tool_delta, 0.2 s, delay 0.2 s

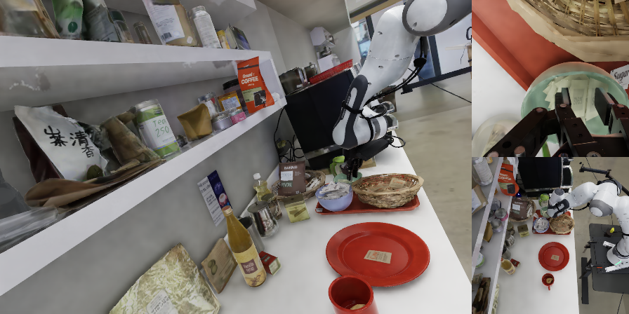R 369 478 962, -13 96 25, -90 0 -44, 32. Camera 548, -8 21 97, 93 36 0

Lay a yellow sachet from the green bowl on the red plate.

R504500523500499500500
